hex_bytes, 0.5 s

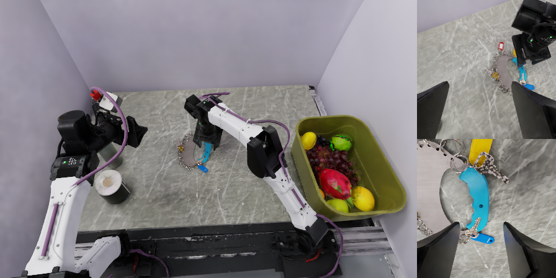R -16 825 535, 5 97 22, 97 0 -23, 56. L -246 574 454, 43 27 86, 90 -4 -44, 85. Camera 881, -1 82 57, 100 2 0

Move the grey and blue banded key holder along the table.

80680289E7F980A7FC600800800800800800800000
